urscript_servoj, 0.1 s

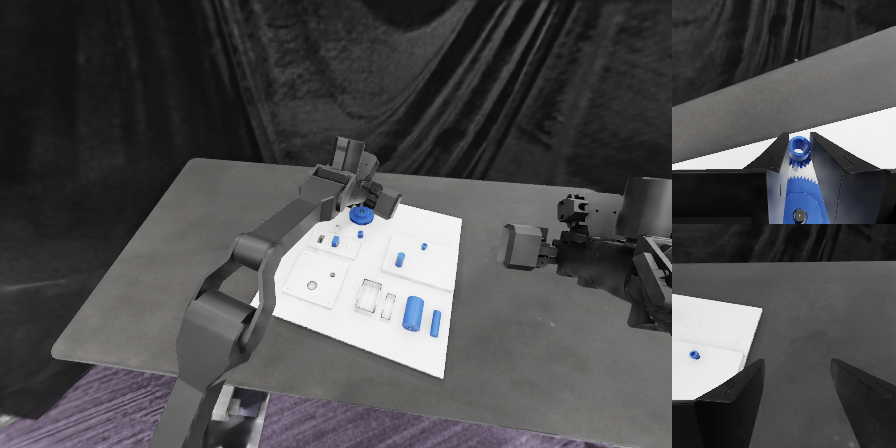R joints -4 87 65 -19 0 0, 437 -276 173, 75 -5 -66, -6 -100 0, 46. L joints -19 150 130 -16 9 7, 648 3 71, 71 -40 -58, -50 -87 -1, 12. Camera 131 31 555, 63 7 -77, 10 -99 -1
servoj([-0.0671, 1.5244, 1.1315, -0.3265, -0.0006, -0.0024]) # right
rq_move(118) # right
servoj([-0.3273, 2.6224, 2.2713, -0.2778, 0.1551, 0.1202]) # left
rq_move(219) # left

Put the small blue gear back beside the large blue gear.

rq_move(117) # right
servoj([-0.3687, 2.5597, 2.1670, -0.2310, 0.1165, 0.0925]) # left
rq_move(255) # left
